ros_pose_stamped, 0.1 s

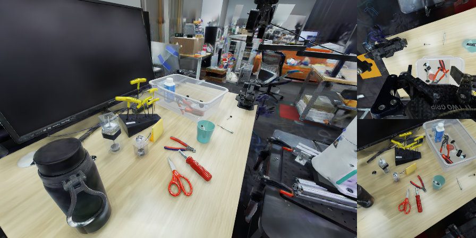R 404 -123 387, 1 -19 -98, 24 95 -18, 86. Camera 303 578 420, 43 -72 -54, -83 -55 6
pose: {position: {x: 0.4041, y: -0.1228, z: 0.3875}, orientation: {x: 0.121, y: 0.988, z: -0.095, w: 0.016}}
gripper: {position: 0.0861}

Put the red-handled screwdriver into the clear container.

pose: {position: {x: 0.4049, y: -0.0828, z: 0.3555}, orientation: {x: 0.126, y: 0.988, z: -0.086, w: 0.021}}
gripper: {position: 0.0830}
